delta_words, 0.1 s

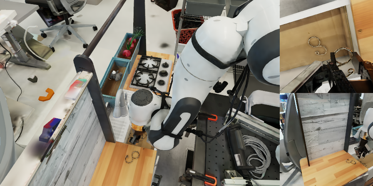R -4 806 394, -3 100 8, -48 5 -87, 34. Camera 945, 0 77 64, 100 0 0

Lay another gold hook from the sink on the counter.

R right 11 up 17 near 50 cw 1 tipleft 1 close 34
